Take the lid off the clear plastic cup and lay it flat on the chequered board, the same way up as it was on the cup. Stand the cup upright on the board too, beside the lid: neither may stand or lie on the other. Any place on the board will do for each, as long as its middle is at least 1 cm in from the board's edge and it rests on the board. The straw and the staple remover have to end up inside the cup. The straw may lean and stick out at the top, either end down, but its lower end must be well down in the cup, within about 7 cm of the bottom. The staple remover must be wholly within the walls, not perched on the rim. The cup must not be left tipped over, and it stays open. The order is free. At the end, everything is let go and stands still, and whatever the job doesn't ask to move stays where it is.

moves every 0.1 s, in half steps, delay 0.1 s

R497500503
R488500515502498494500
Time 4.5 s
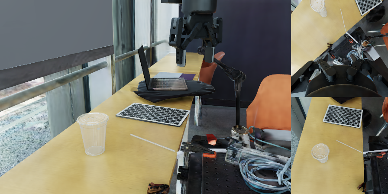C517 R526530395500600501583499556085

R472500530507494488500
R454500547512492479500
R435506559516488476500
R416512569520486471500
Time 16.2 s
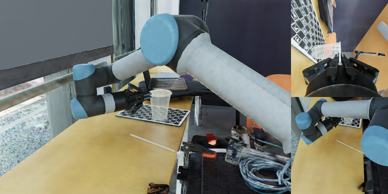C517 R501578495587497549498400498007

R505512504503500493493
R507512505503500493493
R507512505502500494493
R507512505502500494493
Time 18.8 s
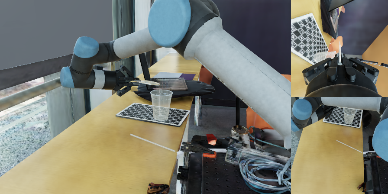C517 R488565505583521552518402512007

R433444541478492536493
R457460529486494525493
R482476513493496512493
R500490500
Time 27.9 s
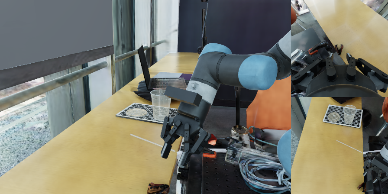C517 R514589387460585465434499575048

R480550490
R475568482
R476574474499498497500
R484566470
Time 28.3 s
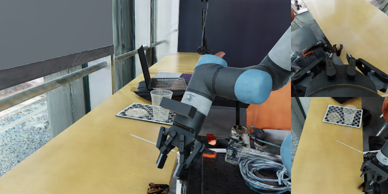C517 R510597386460585465434499575048

R490546477
R497522486
R500508496
R501502496
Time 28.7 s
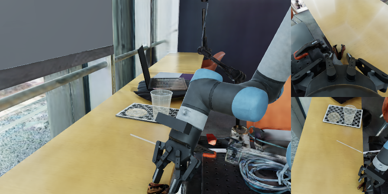C517 R508604383461585465433500574048

hold
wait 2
R501502498500500500460
R501504498500500500460
R501504498500500500460
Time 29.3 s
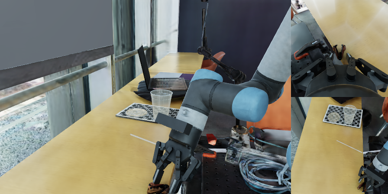C517 R508604382461585465433500574039

R500502500500500500469
R502496501500500500479
R501498503500500500479
R502496501500500500479
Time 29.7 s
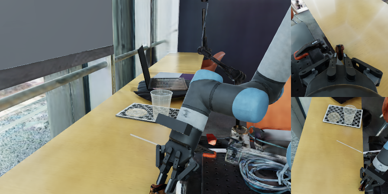C517 R508604382461585465433500574021

hold
hold
hold
R494464504
R490428505
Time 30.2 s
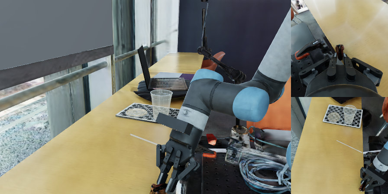C517 R509604382461585464433500574021

R469398527512498490490
R451396544523498479490
R441404572531498469490
R445412584531498469490
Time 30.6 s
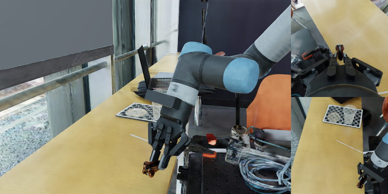C517 R503588387469591471432500574021

R455422601532498467490
R467422605532498467490
R480424610530500466490
R488422611529498468490
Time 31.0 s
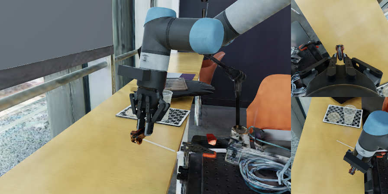C517 R496573405489599490432500573021

R495452571519498479490
R497480531509498493490
hold
hold
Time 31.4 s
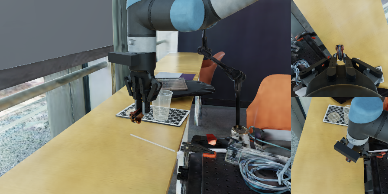C517 R495566416500600500431500572021

hold
hold
R499498525503500497490
R501494592514500492490
R508488687525498484490
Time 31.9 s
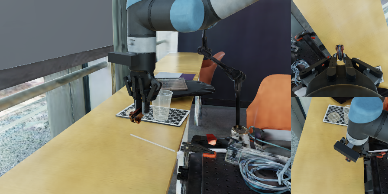C517 R494565419500600502431499572021

R527484771537498476490
R556480819539498466490
R547488715526500476490
R564486708521500472490
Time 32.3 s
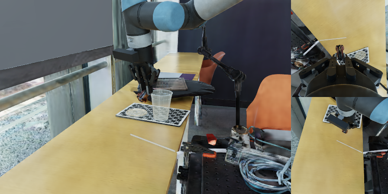C517 R500563464515596522430495571021

R581484704521500472490
R605480743522502464490
R580488656514502475490
R539496572507502488490
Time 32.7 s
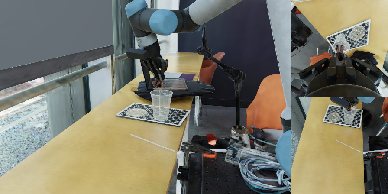C517 R514560500532588534429499571021

R512500519
hold
hold
hold
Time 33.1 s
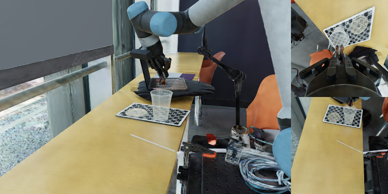C517 R517559505535587535429500571021

R501530503
R502598505
R506658502
R510652497
R508584497
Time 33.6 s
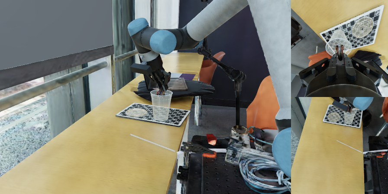C517 R517577506535586536429500571021

R505526498
hold
hold
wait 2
R502500501498500499514
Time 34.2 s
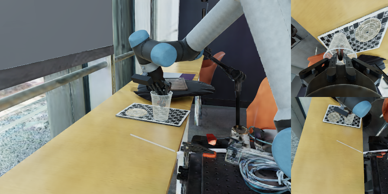C517 R518584505535586536429500571021

R500500500498500499508
R500500500500500500508
hold
hold
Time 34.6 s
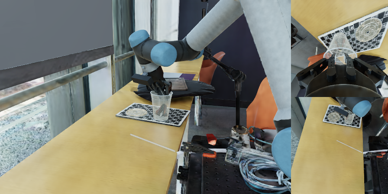C517 R518584505536587535429500571030

hold
R500464500
R500430500
R497400501
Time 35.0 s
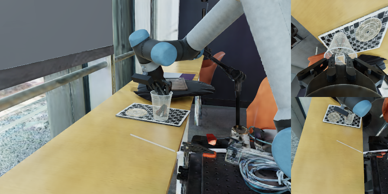C517 R518581505536587535429500571029

R497398501
R487392484491488501500
R478388468481474499500
R479422471483476500500
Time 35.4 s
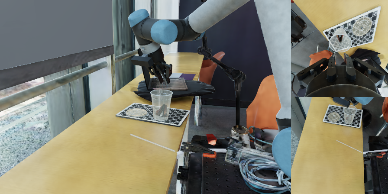C517 R517564504535588533427503568029

R490462488494490500500
R496494499
R498494499
R496496499
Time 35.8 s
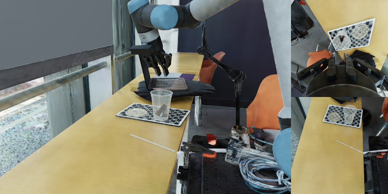C517 R516557501533589531422507563029

R498496499
R498496499
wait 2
R496500499499498502500
R491508495494492500500
R484518485486482497500
R478530479478472491500
R471542470472464489500
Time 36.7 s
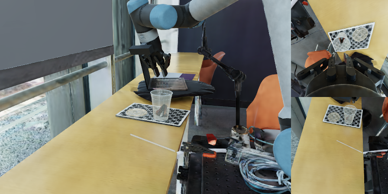C517 R514558500531590529418510557029

R464550465466458489500
R461556457459450489500
R459560450455446489500
R457562443452442490500
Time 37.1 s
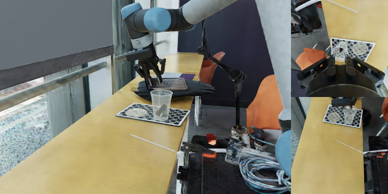C517 R508566493531593517408525529029

R455562438451440494500
R456562436448438495500
R459560433448440497500
R462556432449442498500
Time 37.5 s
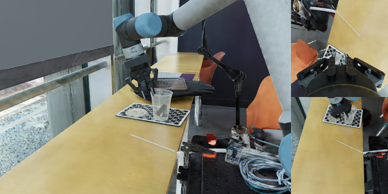C517 R500576482532595500406531485029

R464552431451444500500
R465548433454446504500
R470542437456452504500
R474536443459458506500
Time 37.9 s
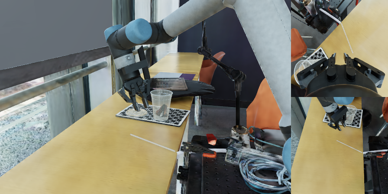C517 R494583472534593485416522450029

R479530449464464505500
R483526459470470506500
R486520469479478505500
R493514480486486503500
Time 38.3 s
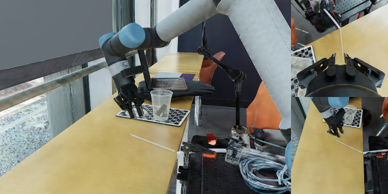C517 R490588462535589471432504427029

R495510490494494500500
R499506497
R500506500
R501506498
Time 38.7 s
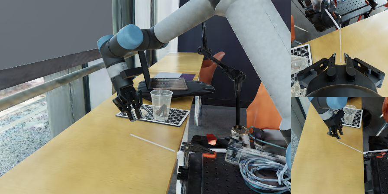C517 R489589460536588470435500424029

R501506498
R500504500
hold
hold
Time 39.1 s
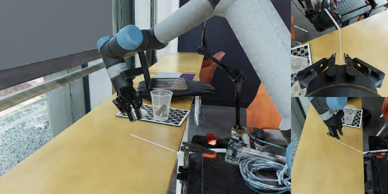C517 R489590460536588469435500424029

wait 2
R505532493
R512590479500498500500
R517614472
R512576479
R505524493
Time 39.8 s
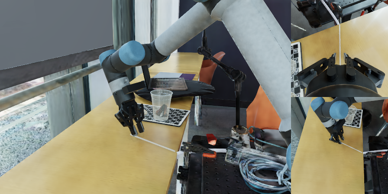C517 R491603457536588470435500424029

hold
hold
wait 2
R501500498500498500471
R501500498500498500471
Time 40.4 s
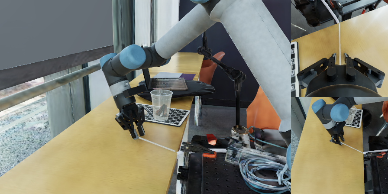C517 R491605456536588470436500424028

R500500500500500500473
R498494499500500500488
R499496502502500501494
R498494499502500501494
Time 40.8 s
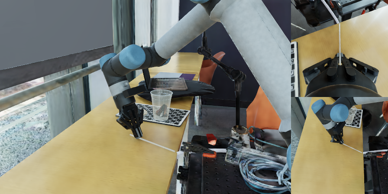C517 R491605456537588469436500423006

R499496502502500501494
R499494502
R499494502
R499494502
R499496502
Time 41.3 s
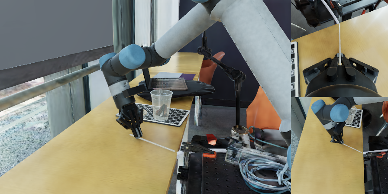C517 R491605456537588470436500423006

R499472502
R500448500
R501412526514508503494
R504398553528514504494
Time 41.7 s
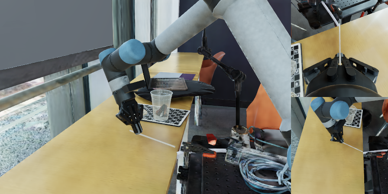C517 R491601456537588470436500423006

R508384576538522506494
R510384576538522506494
R510380574538522508494
R511380573538522508494
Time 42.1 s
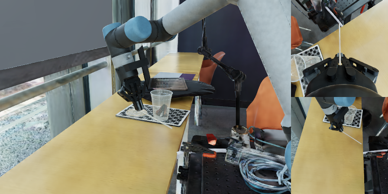C517 R492579467531594486427514433006

R514380571538524508494
R516380570538524508494
R517398568537524510494
R519418567537524510494
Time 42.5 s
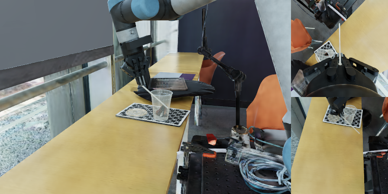C517 R494561478526596502419523446006

R521442564536526512494
R524452560536526512494
R526460557534526513494
R528462556534526513494
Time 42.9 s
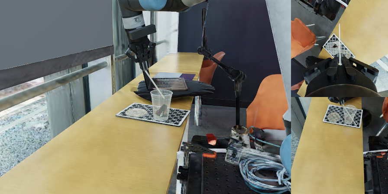C517 R497548490521595523410528467006

R530464552534526513494
R533464549534526513494
R534464545533526515494
R535464543533526515494
